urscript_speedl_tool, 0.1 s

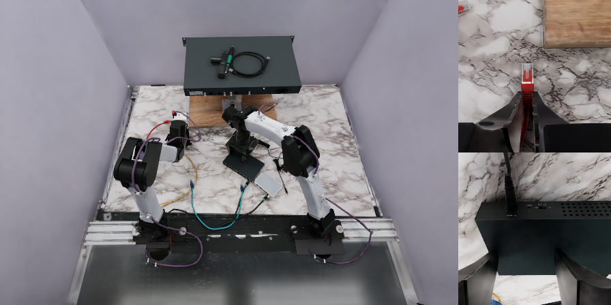R 38 894 490, 2 100 4, 81 1 -59, 59. L -214 911 601, -4 53 84, 100 0 5, 11. Camera 933, 0 87 49, 100 0 0

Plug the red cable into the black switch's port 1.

speedl(in_tool([0.002, 0.003, 0.000, 0.00, 0.00, 0.00]), a=5) # right
rq_move(84) # right
speedl(in_tool([-0.012, 0.073, -0.114, -0.34, 0.07, 0.19]), a=5) # left
rq_move(255) # left
